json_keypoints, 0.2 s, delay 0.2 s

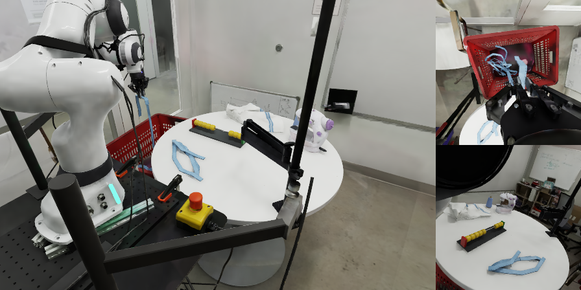R 620 486 173, 11 9 -99, 99 -2 11, 19. Camera -259 -560 687, 71 45 -54, 53 -85 0
{"arm": {"points": [606.3, 476.1, 291.5, 600.2, 486.9, 170.6, 639.0, 486.0, 174.8]}}

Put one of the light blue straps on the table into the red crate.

{"arm": {"points": [606.9, 478.6, 288.2, 610.7, 489.2, 168.4, 630.6, 489.0, 170.6]}}
